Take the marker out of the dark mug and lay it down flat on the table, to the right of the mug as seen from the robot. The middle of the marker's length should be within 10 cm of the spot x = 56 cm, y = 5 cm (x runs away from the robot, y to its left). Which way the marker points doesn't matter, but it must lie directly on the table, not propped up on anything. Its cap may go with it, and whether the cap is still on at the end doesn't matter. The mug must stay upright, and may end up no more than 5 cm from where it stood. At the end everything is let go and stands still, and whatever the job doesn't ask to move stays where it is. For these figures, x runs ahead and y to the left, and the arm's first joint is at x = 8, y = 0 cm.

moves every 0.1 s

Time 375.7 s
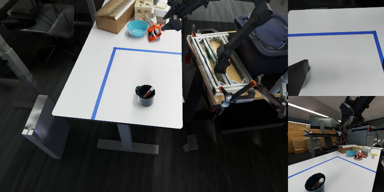C554 R527630450425566511515500599087

R498501499500499499500
R493505495500498497500
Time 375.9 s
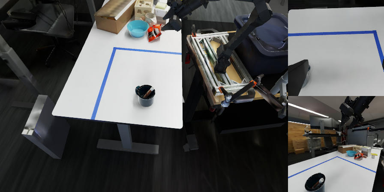C554 R527631450426567510514500599087

R487511490499496493500
R481517485499494489500
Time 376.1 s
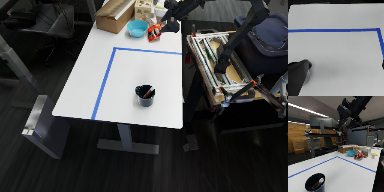C554 R524633447430571507511500599087

R476522479499492487500
R473528474499490485500
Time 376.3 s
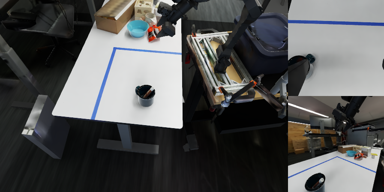C554 R519638443437577503505500600087

R473534469500489482500
R473540465500489481500
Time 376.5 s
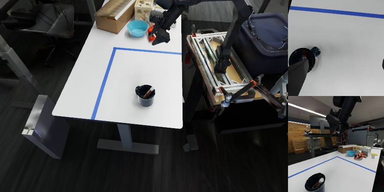C554 R513646437447585498497501600087

R476545462500488480500
R479549461501488480500
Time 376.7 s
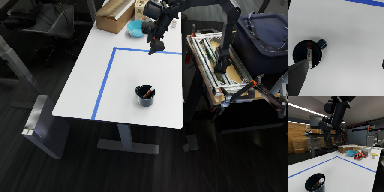C554 R509655429460591494489502599087

R484552459501488479500
R489552460501489480500
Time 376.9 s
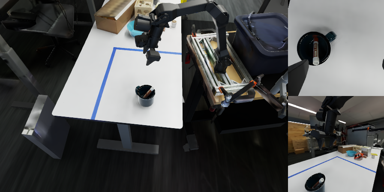C554 R506666421474596492482503598087

R495552462502489481500
R499548466502490484500
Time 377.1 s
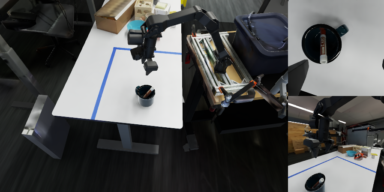C554 R505676414488599492475505597087

R502544470502491486500
R504536476502493488500
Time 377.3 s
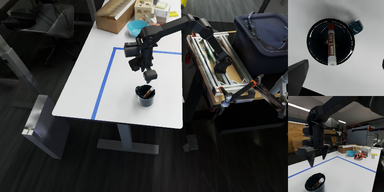C554 R506684408497600492470506595087

R504526482501495491500
R503516490501497495500
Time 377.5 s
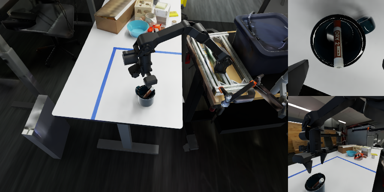C554 R507689405503600493467508594087

R500506496
R500502499
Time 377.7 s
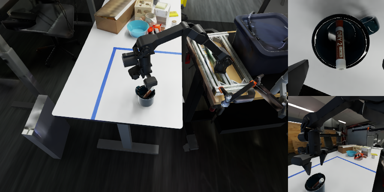C554 R507690404504600493467508594087

hold
hold
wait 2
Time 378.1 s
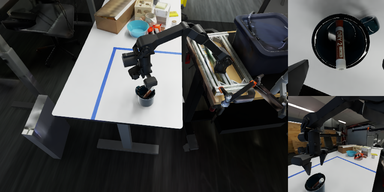C554 R507690404504600493467508594087

R500505498500500498460
R501510497501499496460
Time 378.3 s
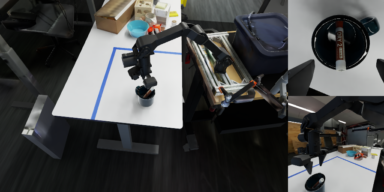C554 R507691404505600493467508594062

R501514496501499496463
R502516498501500496485
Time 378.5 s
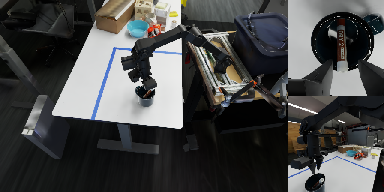C554 R508694404509599494466508594033

R501515498501500497506
R500512498
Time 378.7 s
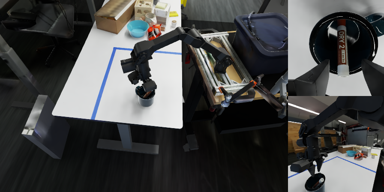C554 R508697403510599495466508594036

R501511498500499498500
R501514499500499497500
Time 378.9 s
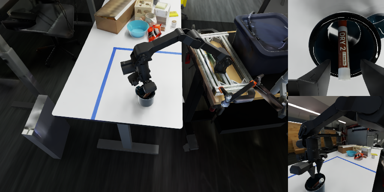C554 R508699403512599495466509594035

R501515499501500497500
R501512500
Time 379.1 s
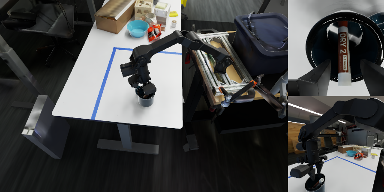C554 R508702403514599496466509594035

R500511500
R501514499
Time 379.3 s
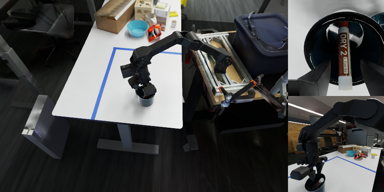C554 R508704403514599496466509594035

R501515500
R501516501
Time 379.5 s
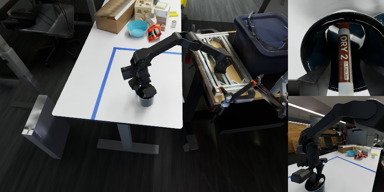C554 R509707403514599496466509594035

R500515500
R501513499
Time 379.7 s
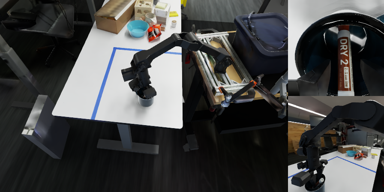C554 R509710403514599496466509594035

R501511500
R501511500
